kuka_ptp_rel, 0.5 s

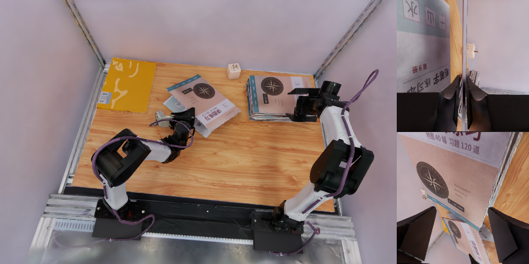R joints -15 108 84 -31 -13 75, 477 -363 138, 59 6 -81, -80 -4 -59, 83. L joints -39 110 43 50 -40 -91, 422 67 110, 97 4 -24, 24 -16 96, 5. Camera -42 17 921, 41 1 -91, 7 -100 2

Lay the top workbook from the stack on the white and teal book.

R: PTP_REL {A1 0.01, A2 0.50, A3 1.18, A4 -1.07, A5 1.23, A6 0.05}
R: GRIP(84.3)
L: PTP_REL {A1 -0.78, A2 0.37, A3 0.62, A4 -0.50, A5 -1.84, A6 -0.03}
L: GRIP(0.0)
